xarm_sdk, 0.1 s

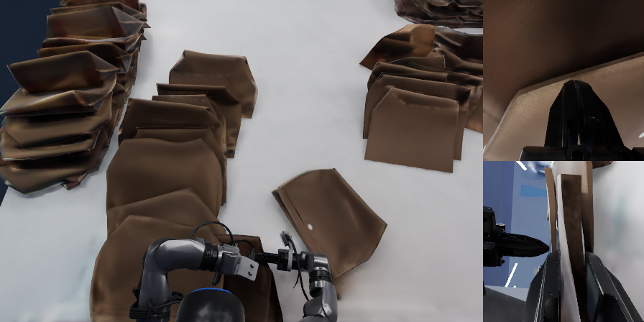R 244 -96 78, 13 99 -4, 21 -7 -98, 15. L 202 5 99, -1 10 -100, -97 26 3, 0. Camera 48 -31 1028, 49 -1 -87, 2 -100 2
right.set_servo_cartesian([244.3, -95.8, 78.0, -92.5, -12.2, -6.7])
right.set_gripper_position(151)
left.set_servo_cartesian([202.5, 5.3, 98.8, 178.3, 5.3, -105.0])
left.set_gripper_position(0)

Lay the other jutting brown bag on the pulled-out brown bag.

right.set_servo_cartesian([246.3, -115.6, 87.2, -91.9, -12.6, -8.3])
right.set_gripper_position(0)
left.set_servo_cartesian([202.8, 4.3, 102.9, 178.0, 5.3, -105.3])
